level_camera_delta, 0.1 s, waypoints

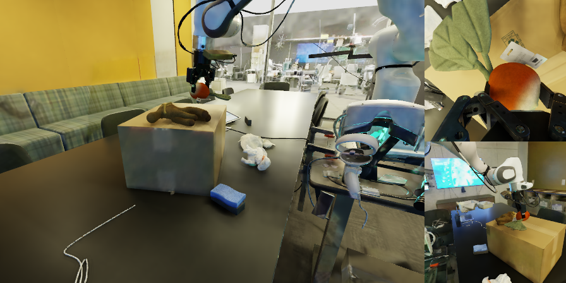R -53 122 918, -9 99 12, -72 1 -70, 71. Camera 483, 0 37 93, 100 0 0

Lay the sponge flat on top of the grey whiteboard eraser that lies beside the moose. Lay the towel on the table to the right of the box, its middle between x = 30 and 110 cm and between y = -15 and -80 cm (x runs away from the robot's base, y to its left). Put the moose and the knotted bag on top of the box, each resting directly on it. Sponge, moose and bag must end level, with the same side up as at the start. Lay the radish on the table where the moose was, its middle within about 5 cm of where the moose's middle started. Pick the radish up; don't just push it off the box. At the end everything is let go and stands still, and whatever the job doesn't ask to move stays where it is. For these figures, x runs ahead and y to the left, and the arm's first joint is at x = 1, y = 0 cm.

R561504476499495500460
